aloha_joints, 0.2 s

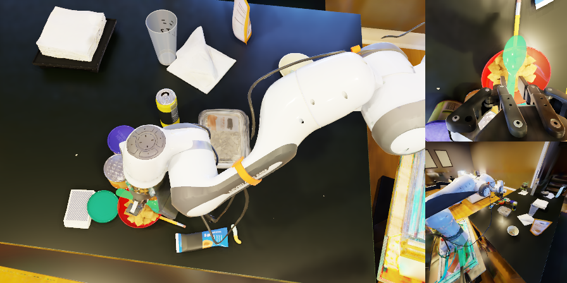R joints 21 70 12 -53 -16 131 35, 737 369 66, 16 5 -99, 1 100 5, 25. Camera 463 601 1011, 16 -43 -89, -93 -36 1
[0.360, 1.217, 0.203, -0.924, -0.282, 2.288, 0.603, 0.29]

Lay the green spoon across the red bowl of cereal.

[0.354, 1.160, 0.210, -0.987, -0.285, 2.283, 0.582, 0.75]
